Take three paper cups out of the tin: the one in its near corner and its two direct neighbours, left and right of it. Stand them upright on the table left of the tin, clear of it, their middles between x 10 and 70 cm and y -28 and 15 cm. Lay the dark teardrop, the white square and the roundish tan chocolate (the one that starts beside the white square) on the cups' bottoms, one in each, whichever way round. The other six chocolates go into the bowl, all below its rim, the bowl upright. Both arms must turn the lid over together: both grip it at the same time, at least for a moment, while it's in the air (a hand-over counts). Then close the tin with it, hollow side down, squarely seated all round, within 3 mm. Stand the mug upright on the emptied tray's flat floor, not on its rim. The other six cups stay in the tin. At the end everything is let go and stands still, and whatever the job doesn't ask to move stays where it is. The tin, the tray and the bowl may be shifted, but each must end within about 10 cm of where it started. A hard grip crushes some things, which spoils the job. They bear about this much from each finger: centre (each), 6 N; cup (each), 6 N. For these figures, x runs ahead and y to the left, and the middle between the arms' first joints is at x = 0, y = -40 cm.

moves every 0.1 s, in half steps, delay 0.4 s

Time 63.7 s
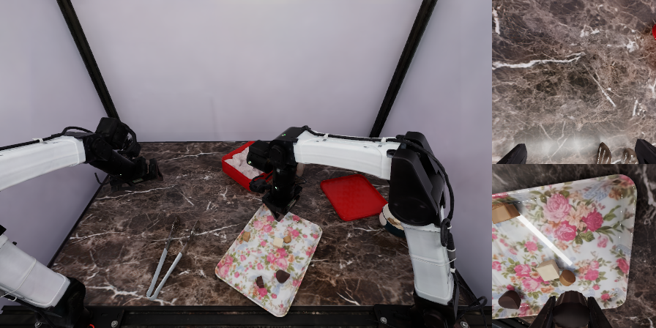C541 R529641362502600498567500574029 L423633387522589540595472510095

R673492530497520489490
R676496505496522484490
R681498488495522482490
R682500465494522479490
R681502455494522479490
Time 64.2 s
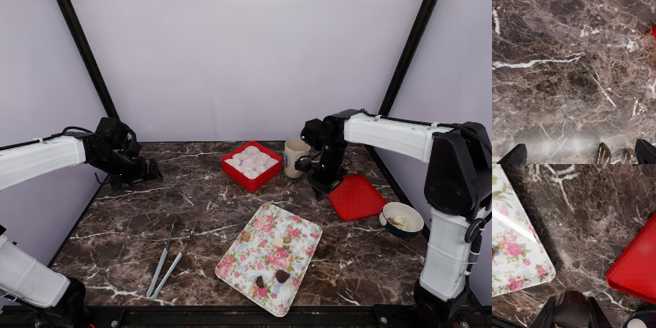C541 R565637376501600498581500558029 L423633387522589540595472510095

R675504447494522479490
R673506448494522479490
R645524463497516482490
R622542478500512485490
R580572491502504488490
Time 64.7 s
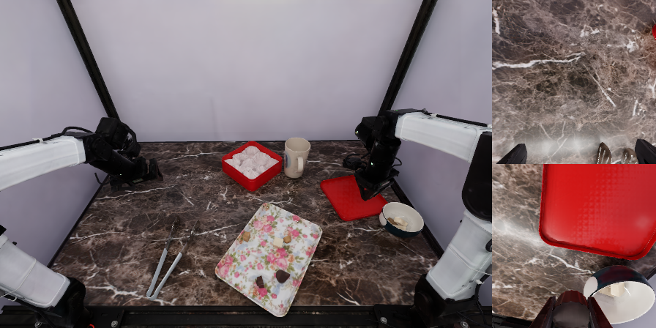C541 R596636371507600496591495542029 L423633387522589540595472510095

R554590500502498492490
R533590493497496495490
R527584487493498496490
R523558494493500496490
R515540498493500496490
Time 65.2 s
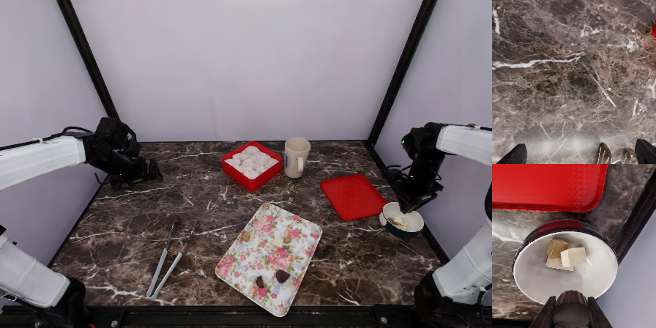C541 R620644362513599493595489528029 L423633387522589540595472510095

R511524503495498496490
R511520499493498496490
R510520495490498497490
R511520493490500497490
R508518494492500498490
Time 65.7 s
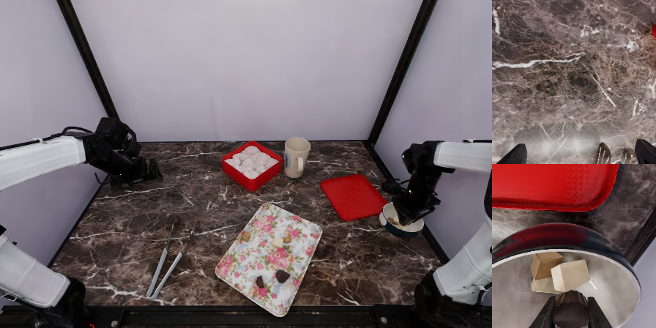C541 R622652361513599494595489529029 L423633387522589540595472510095

R505514497
R502506501
R500504500
R500504500
hold
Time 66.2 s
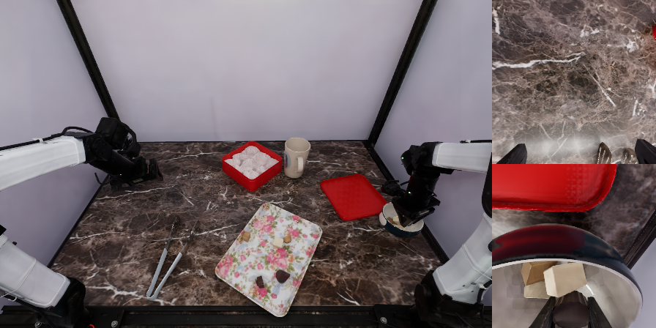C541 R623653361515599492595488530029 L423633387522589540595472510095

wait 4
R499502502499500502514
R499502502499500502509
R498502501499500502507
R492504498
R492504498
R492504498
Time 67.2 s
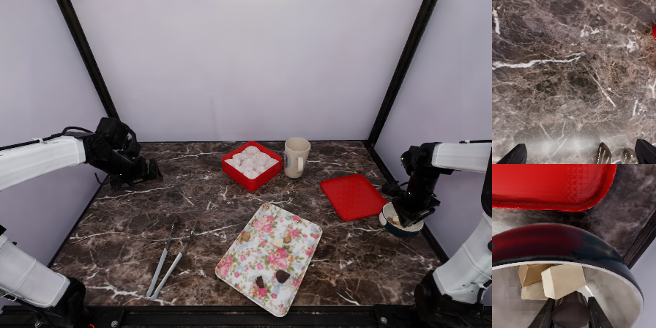C541 R624654361516598491595487530034 L423633387522589540595472510095

R488478486492500506500
R483452474486502506500
R474414484489502507500
R467380498494502506500
R426390532505490510500
R380416551510478514500
R339448554507468519500
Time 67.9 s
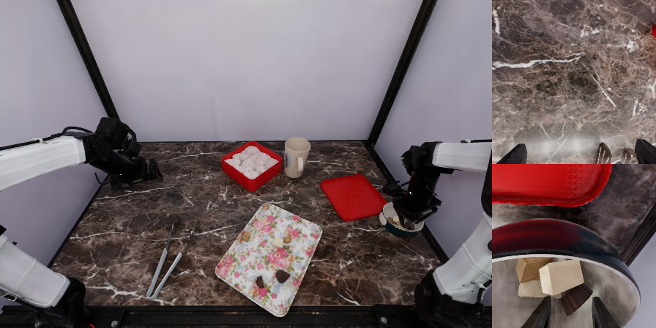C541 R624652360516598489595488530038 L423633387522589540595472510095

R326464556504464520500
R327476554504466522500
R326482550502468521500
R323482532502470520500
R320480522504472520500
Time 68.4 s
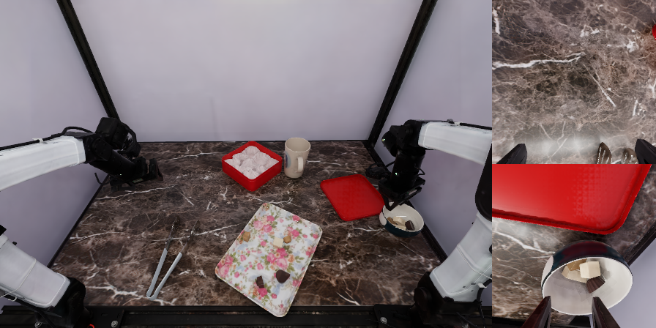C541 R608640369513599494589491544038 L423633387522589540595472510095

R319484497504470516500
R321486485502470513500
R322488473501468511500
R323490465501468509500
R329492452500468506500
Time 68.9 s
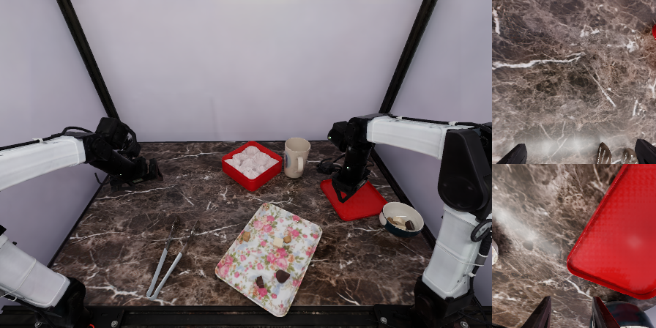C541 R572642377505600497573498569038 L423633387522589540595472510095

R331494442498470506500
R336494435498470506500
R340494428497472503500
R353492426495474503500
R363490427495476503500
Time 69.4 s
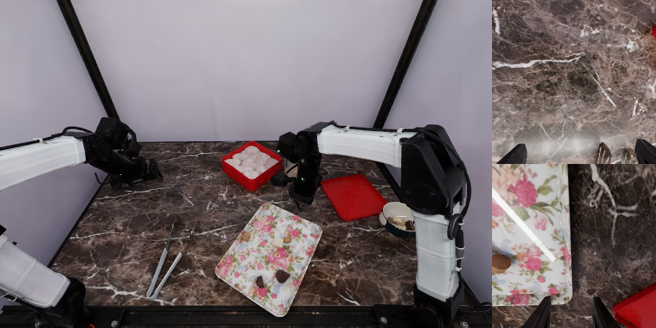C541 R538646370504600499551499586038 L423633387522589540595472510095

R393488440497482503500
R416484454497488503500
R453476469497496503500
R477470480
R496468484
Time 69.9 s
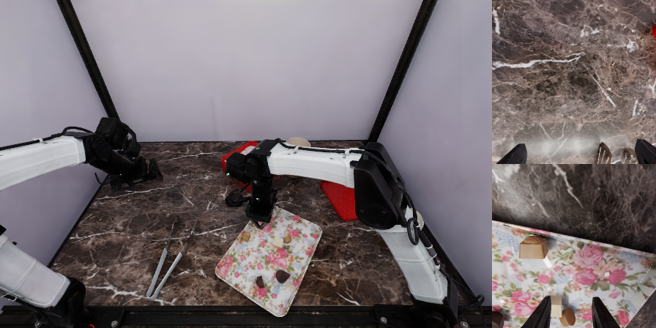C541 R508651359503600500531499595038 L423633387522589540595472510095

R498468487
R495468488
R494472492
R498478493
R500486494
